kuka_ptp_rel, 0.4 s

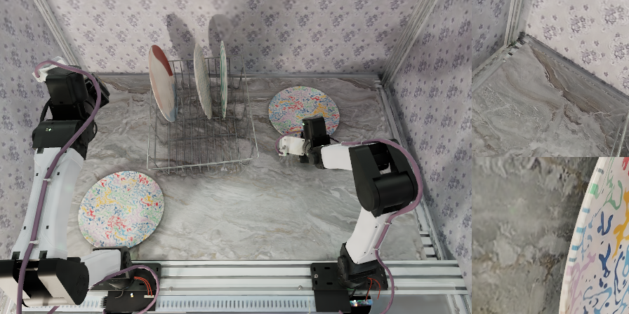R joints 13 105 48 7 11 -78, 423 -239 21, 66 -5 -75, 75 -3 66, 29. L joints 0 68 74 -33 -18 -27, 363 367 345, 84 34 -43, 48 -83 28, 52. Camera -171 3 931, 51 0 -86, 0 -100 0

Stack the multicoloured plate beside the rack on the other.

R: PTP_REL {A1 -0.68, A2 2.82, A3 3.93, A4 -1.01, A5 -0.41, A6 -0.52}
R: GRIP(29.6)
L: GRIP(52.3)
